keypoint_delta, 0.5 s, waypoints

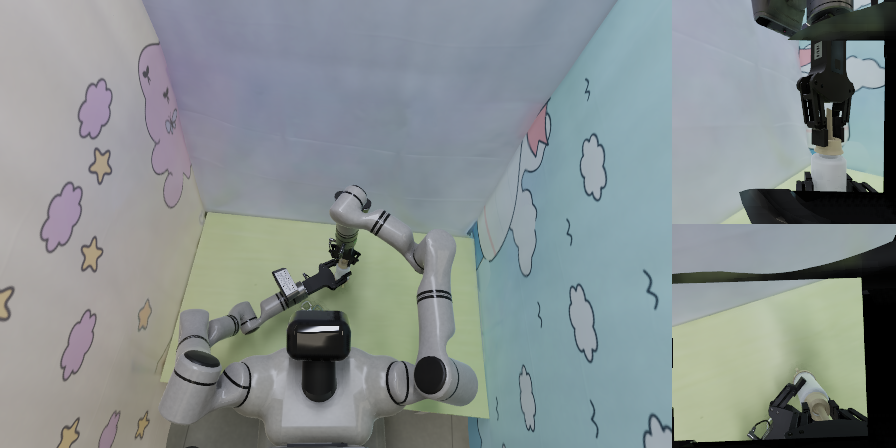R 47 1098 465, 0 100 0, 94 0 -33, 29. L 48 1162 466, 87 1 50, 50 0 -87, 41. Camera 1316, 2 88 47, 100 -2 0

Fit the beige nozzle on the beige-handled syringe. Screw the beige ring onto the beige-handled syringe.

R499502500533500497471500503 L500500500479499536521499464
